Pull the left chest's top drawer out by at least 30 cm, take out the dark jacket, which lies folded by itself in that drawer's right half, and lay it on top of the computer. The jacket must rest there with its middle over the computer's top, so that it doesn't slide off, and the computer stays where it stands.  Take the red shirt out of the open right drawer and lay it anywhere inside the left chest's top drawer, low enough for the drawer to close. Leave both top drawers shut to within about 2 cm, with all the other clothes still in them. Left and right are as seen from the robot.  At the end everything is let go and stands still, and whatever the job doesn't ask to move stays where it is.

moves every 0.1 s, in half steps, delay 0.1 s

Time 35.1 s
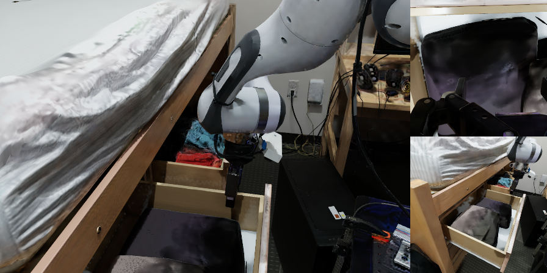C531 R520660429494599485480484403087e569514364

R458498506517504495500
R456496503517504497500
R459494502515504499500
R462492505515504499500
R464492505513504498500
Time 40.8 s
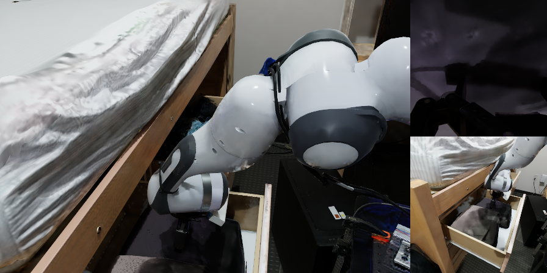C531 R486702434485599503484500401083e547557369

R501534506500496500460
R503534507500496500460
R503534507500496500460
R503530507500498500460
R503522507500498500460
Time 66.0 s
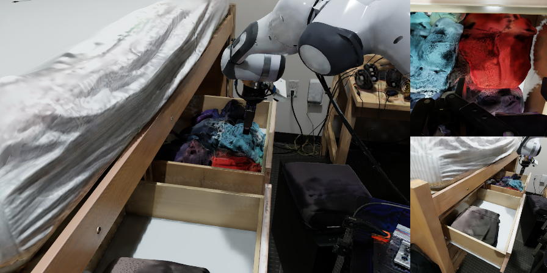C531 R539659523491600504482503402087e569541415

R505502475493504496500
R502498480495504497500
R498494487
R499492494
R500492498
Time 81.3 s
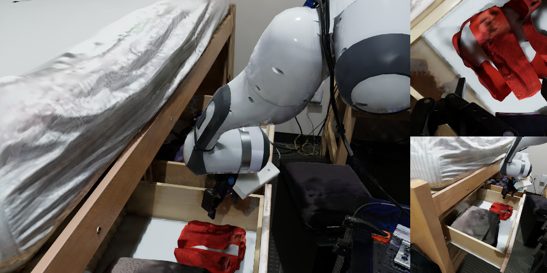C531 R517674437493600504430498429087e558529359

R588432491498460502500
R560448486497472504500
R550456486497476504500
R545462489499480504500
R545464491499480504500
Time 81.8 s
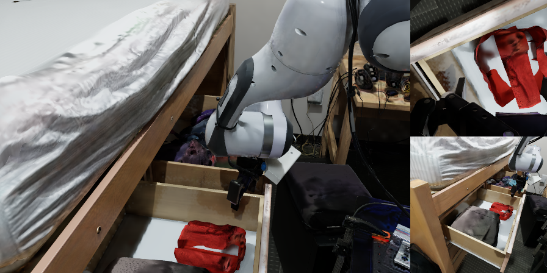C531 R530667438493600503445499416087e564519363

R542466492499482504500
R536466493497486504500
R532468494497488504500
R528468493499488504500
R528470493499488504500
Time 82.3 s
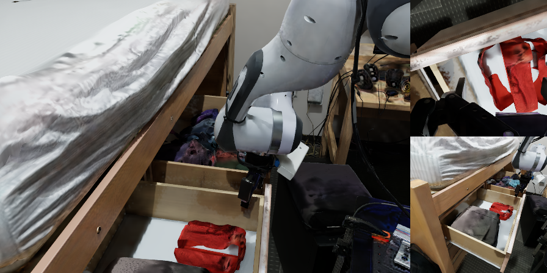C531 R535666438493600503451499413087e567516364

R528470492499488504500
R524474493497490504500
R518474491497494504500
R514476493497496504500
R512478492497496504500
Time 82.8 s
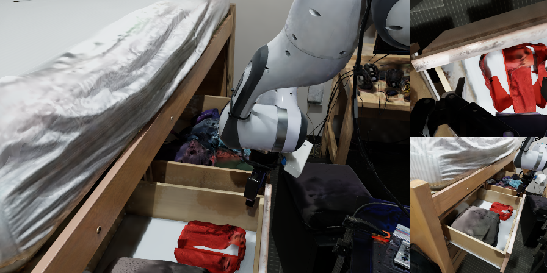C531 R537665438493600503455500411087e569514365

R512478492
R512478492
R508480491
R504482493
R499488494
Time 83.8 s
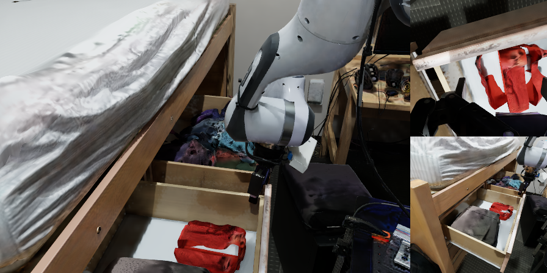C531 R539661437490600501457497410087e573510366

R501506504
R501506504
R499506504
R499506504
R499506504
R497504504
R495502503
R494500501
R494500501
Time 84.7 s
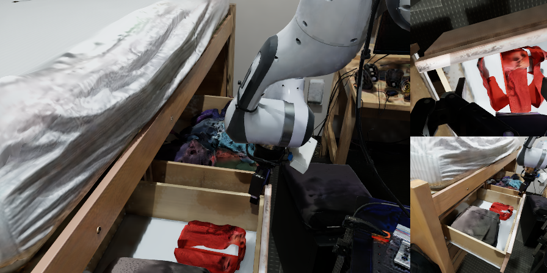C531 R539662438491600502457498410087e572511366

R496500499
hold
hold
hold
R529500500502490500500
R559498502502478500500
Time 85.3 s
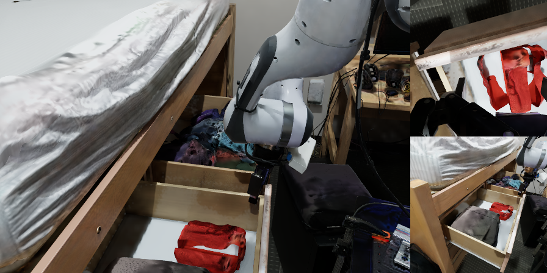C531 R539662438491600502457498410087e572511366

R575498503502474502500
R589502504501468504500
R591504502501462506500
R566498497498470508500
R546520493498480508500
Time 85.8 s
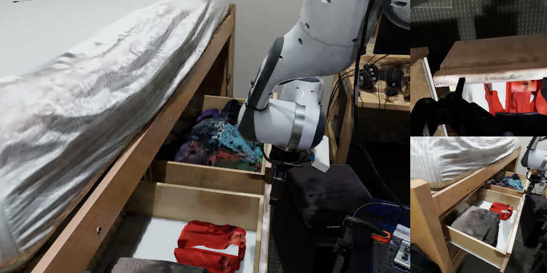C531 R554665440493600503476501403087e572511370

R528544492498488508500
R520554490499492506500
R517574497502494502500
R507588506
R498592508
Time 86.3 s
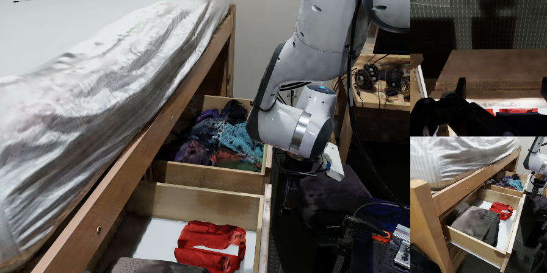C531 R558672438490599502480500402087e569514374

R492596511
R487596512
R478570516
R470546518
R463522519
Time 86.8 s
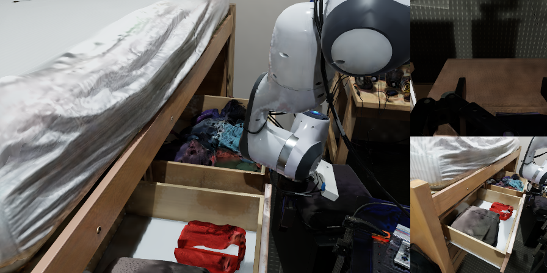C531 R557687438492600502481501402087e559527376

R460508516
R461500512497502505500
R463498509
R464500507
R462502506
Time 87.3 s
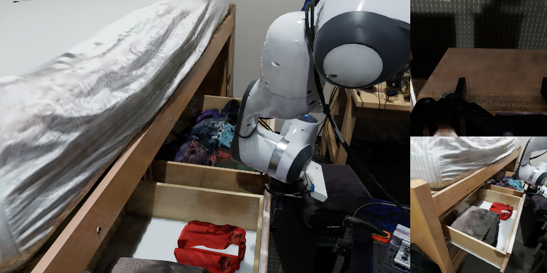C531 R551689441491600503483502401087e557531376

R445502509499502506500
R428502514500500510500
R405500517501500516500e497510516
R390500520502498521500e496512518
R377500524501498525500
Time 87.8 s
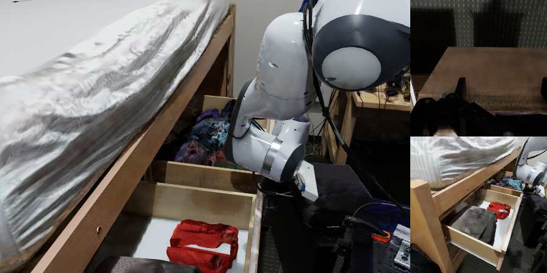C531 R544689442488599503483501402087e556532376

R372500525503498527500
R391500523503496525500
R394500521503496525500
R395500523503494525500
R412500521501496523500
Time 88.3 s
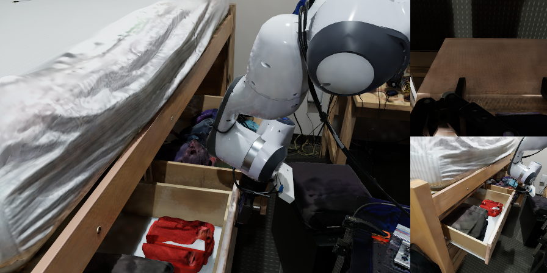C531 R525689445476597505483501402087e555535377

R408502522501494523500
R401502525503494525500
R412502523501494523500
R405504523503494523500
R399508524503494525500
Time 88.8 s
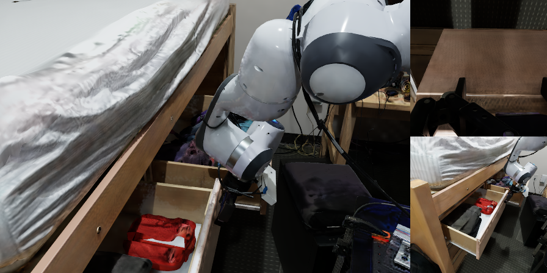C531 R511689448465593506484500401087e553538379

R412510523504494521500
R407520524503494523500
R405528525503494523500
R412530523502494521500
R407536526504494521500
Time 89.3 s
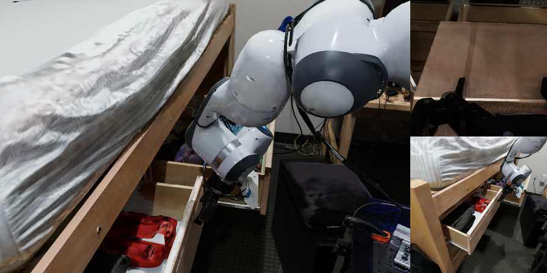C531 R496691450454589507486500401087e551545380

R403538527503494523500
R409534526503494523500
R405536525503494523500
R403536527505494524500
R411534527504496521500
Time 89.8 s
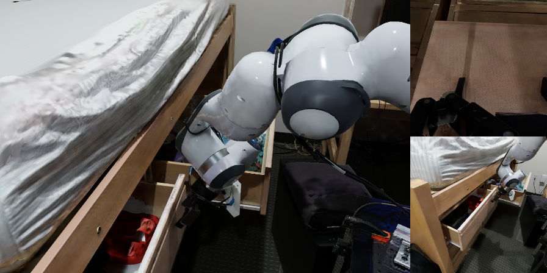C531 R481696453444583506487499401087e549555383

R407534526503494523500
R405534527503494523500
R408526528504496519500
R411518527503496513500
R417512524504498509500
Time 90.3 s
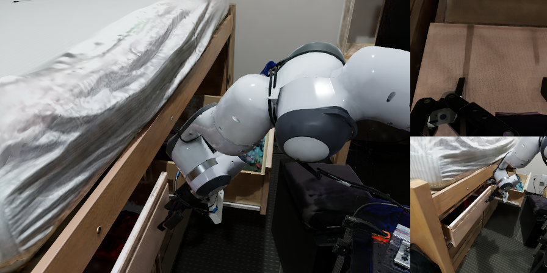C531 R465702456435576506490499401087e548568387

R422506523
R434506521
R443508521
R491502514501502494500
R537496510500504488500
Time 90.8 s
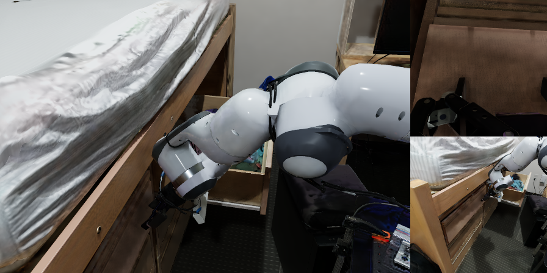C531 R455702457433574506490500400087e548575388

R573488503499506484500
R566484499499504485500
R577472491497504485500
R587462483495504483500
R602458478496506479500
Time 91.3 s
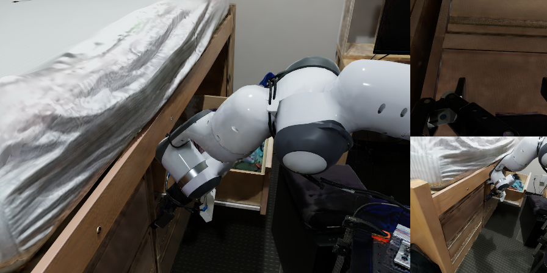C531 R464703459440579508488500401087e548571387

R582462478495504483500
R586460477495504483500
R593460476495506483500
R607460477496506481500
R586464481497506485500
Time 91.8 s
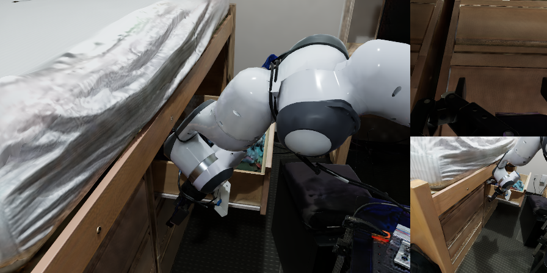C531 R477700457447585508485500401087e548562385

R588462479495504485500
R594462481495506483500
R606462481496506481500
R583464482497506485500
R586464481497504487500
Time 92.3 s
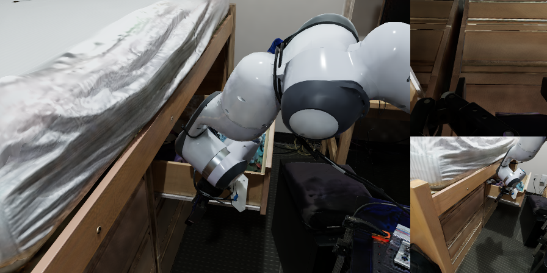C531 R492697456456589509483501402087e549554383

R590462482496504489500
R603462484495506487500
R580466486496504491500
R582464486496504491500
R587464485496504491500
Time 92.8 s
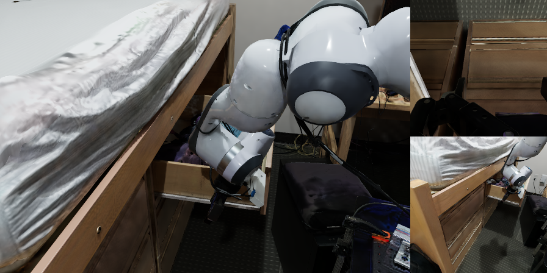C531 R506695455463592509479501402087e551547382

R599464486494504489500
R579468486496502491500
R580466486495502493500
R584466487495502493500
R591466486496502491500
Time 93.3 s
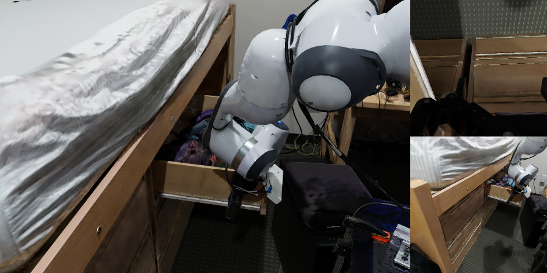C531 R522693455470595508476501403087e553541382

R574468487495500493500
R564468487495500495500
R556468487
R551470488496500497500
R545472489
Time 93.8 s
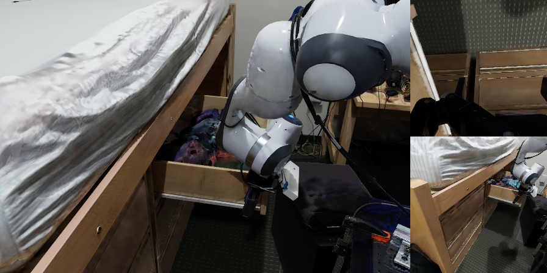C531 R533692455475597508474501403087e554538383

R539472490
R531474490496498499500
R527474489
R524474491
R524474491
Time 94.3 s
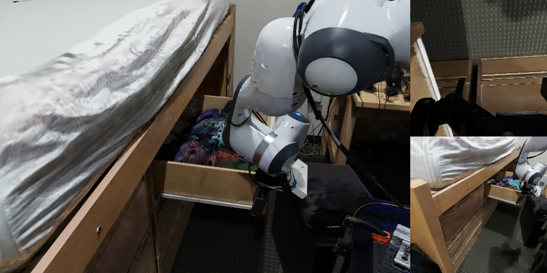C531 R539691454478597507474501404087e555536383

R524474493496498501500
R518476491
R510476492
R506478493
R504478493
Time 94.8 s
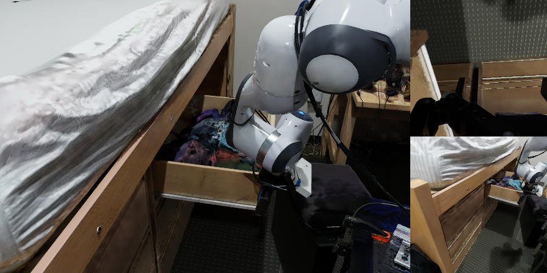C531 R542690454479598507474501404087e556535383

R504478493
R504478493
R501480494
R501484496
R500490498
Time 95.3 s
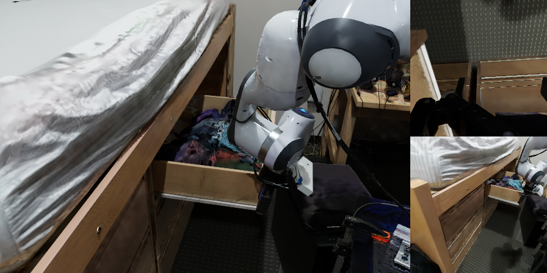C531 R542688454478597506474500403087e557533383

R500498498
hold
R500506500
R500506500
R500506500
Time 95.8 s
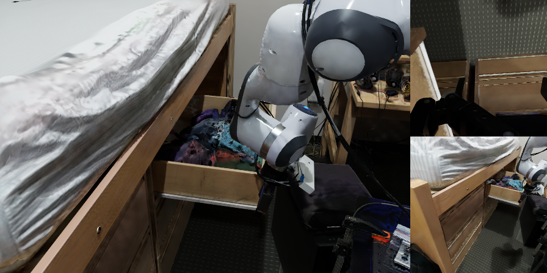C531 R543687453477597505475499403087e558532384

R500506502
R500506502
R500506502
R500506502
R500506502
R500506502
R500506502
R498504502
R497502504
R497502504
hold
R529496500501504496500
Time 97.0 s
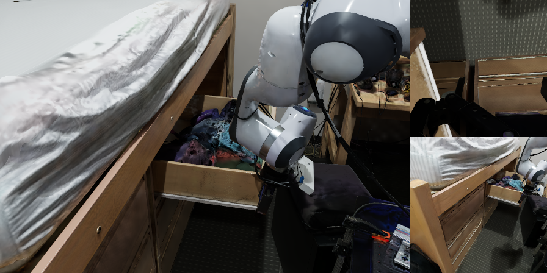C531 R542688453477597505475499403087e557532384

R560492494499506494500
R588488491498506489500
R577486493500506492500
R579482502498504491500
R582480511498504491500
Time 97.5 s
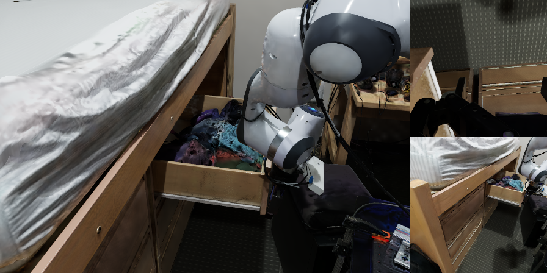C531 R553689453482598505472500404087e558532385

R588478518498506489500
R577482540497508493500
R563486562496510497500
R547492577496510501500
R535498589495512503500
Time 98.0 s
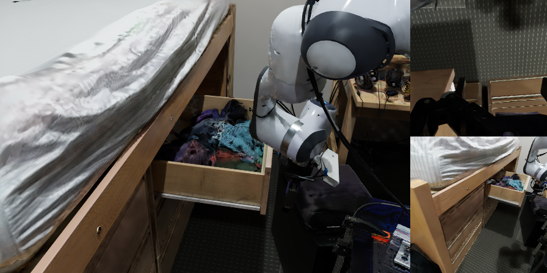C531 R566687461488599506470502405087e559533389

R525506597497512504500
R520510600498512502500
R512512570496510499500
R508510571496508499500
R507510575496506499500
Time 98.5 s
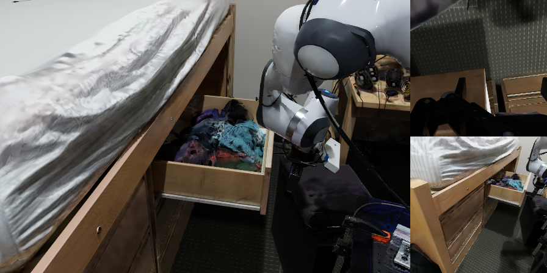C531 R570687476487599506465501406087e560536398

R504506568
R506504579
R507504587
R505504575
R498504567
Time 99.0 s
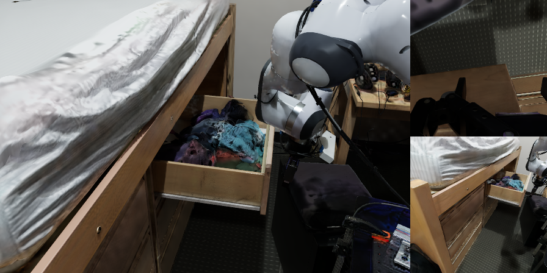C531 R570687489487599506465502406087e561542403

R492504558
R479504541
R472502529
R470502516
R471502510
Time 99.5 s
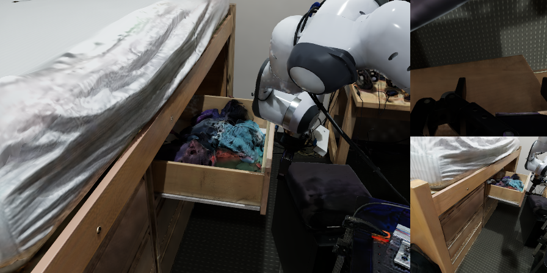C531 R567688498487599506465502406087e561546407

R472500507
R473500505
R469500504
R466500505
R451500508497504505500
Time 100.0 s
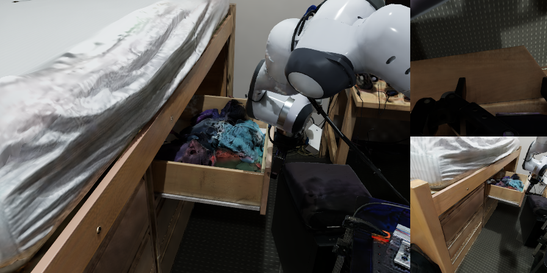C531 R562688500488599506465502406087e560548407

R434500513500506510500
R409498516502508519500
R392498521505510524500
R409498518506510522500
R402496519507510524500
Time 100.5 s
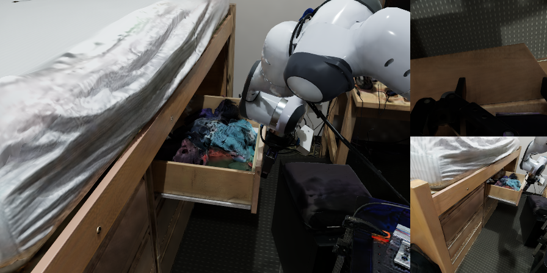C531 R553688501482598508464501407087e560549407

R403496523509510526500
R419496524509510524500
R415498527509508524500
R410498530511508527500
R423498529512506523500
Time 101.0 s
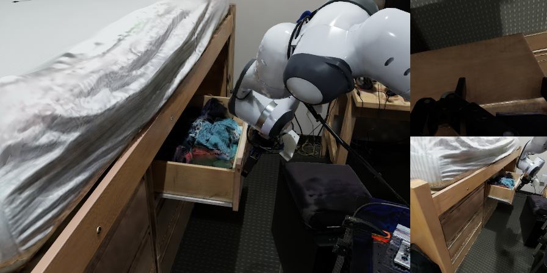C531 R537688503470594513460500409087e559551407

R416496532513506525500
R410496532513508525500
R422496531512506523500
R416494532514506523500
R412492533513508525500
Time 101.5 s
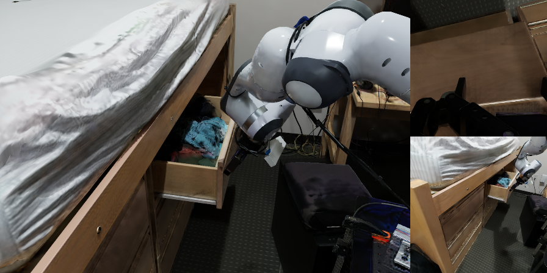C531 R521688506456588521456499410087e559554408

R424494531512506521500
R418492532514506523500
R413490535516508524500
R424492531514508521500
R420492533514508521500
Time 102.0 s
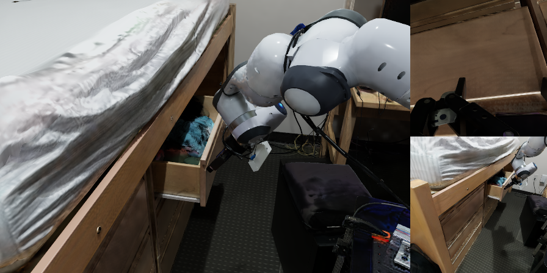C531 R506686509445579528453499412087e558559409

R415492534514506521500
R428494532515506517500
R422492533514506519500
R417492534516508522500
R435496529513506517500
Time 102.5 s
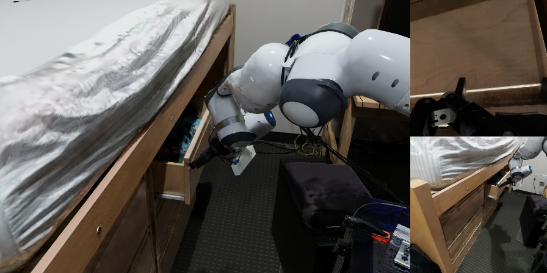C531 R492684512437570535451499413087e558565409

R433498529512506513500
R428500530510506510500
R424500531509504508500
R424502531505504505500
R432504531504504503500
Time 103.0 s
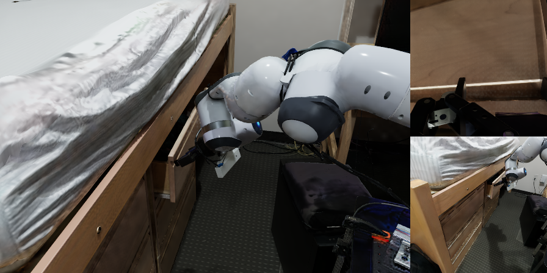C531 R479683515433563540449500414087e558573409

R441506529
R486494518498502498500
R529482508493498493500
R567468502493498486500
R566464499492498488500
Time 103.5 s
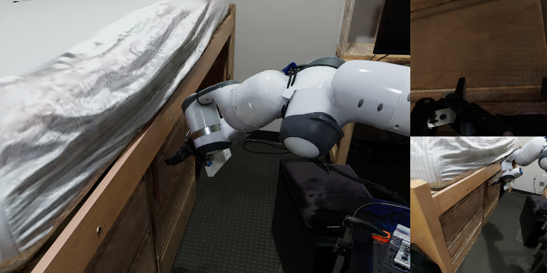C531 R475684518435565540450502414087e559578410

R572452486488496489500
R581448474486494487500
R589448465484494487500
R577454463484496489500
R570458457484496489500
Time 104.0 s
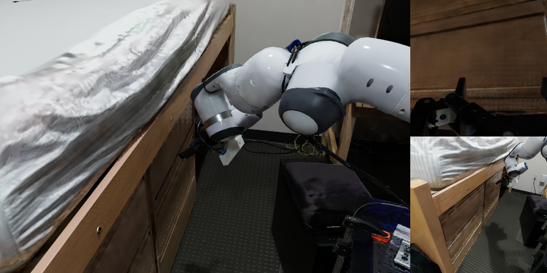C531 R486678519439570536452504412087e559568410

R562462458486496491500
R557466459487496491500
R550470463487498493500
R544472466489498494500
R537474471489498496500
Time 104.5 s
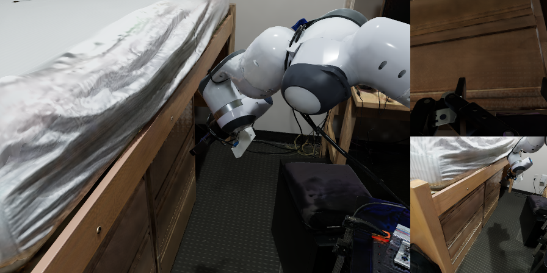C531 R495673516443575532454503411087e559557409

R532476472491498496500
R530476475491498496500
R530476475491498496500
R527476477490498498500
R523478478492500498500
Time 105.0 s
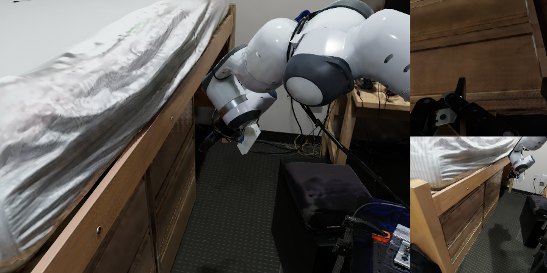C531 R499672515445578530455503411087e559553408

R517482479492500500500
R512484480494500501500
R510486482494500501500
R508486483
R508486483
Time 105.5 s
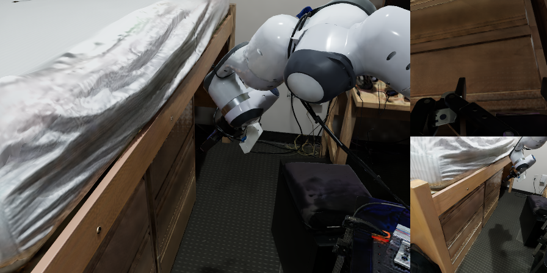C531 R501671514445579529455502410087e560551408

R507484487
R506488491
R503492495
hold
hold
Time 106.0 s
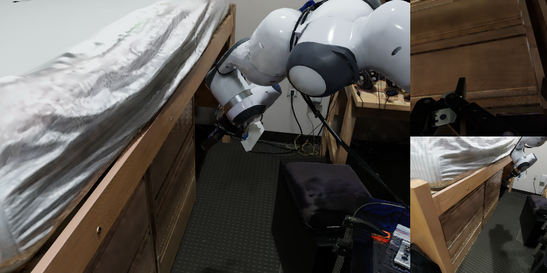C531 R501669512445579527455500410087e560548407

R500504502
R498504502
R497504504
R497504504
R499504504
R499504504
R499504504
R499504504
R499504504
R499504504
R499504504
R499504504
R497502504
R497500505
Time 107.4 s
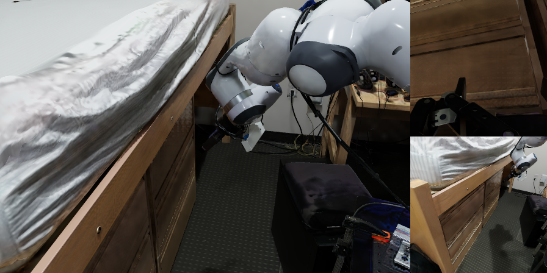C531 R502669511445579527455500410087e560548407

R497500505
R499500504
hold
hold
hold
hold
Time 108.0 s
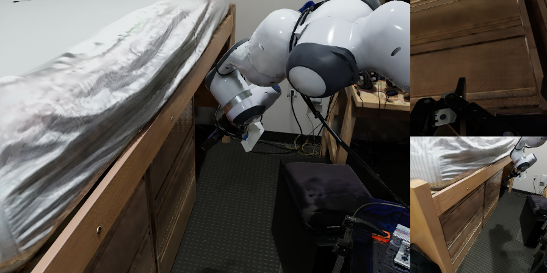C531 R501669512445579527456500410087e560548407

hold
hold
hold
hold
hold
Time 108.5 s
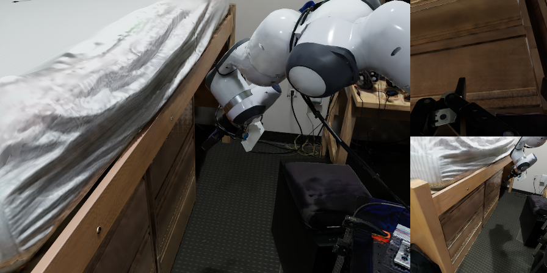C531 R501669512445579527456500410087e560548407

hold
hold
hold
hold
hold
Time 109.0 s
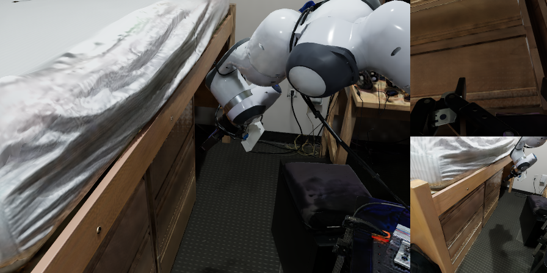C531 R501669512445579527456500410087e560548407

hold
hold
hold
hold
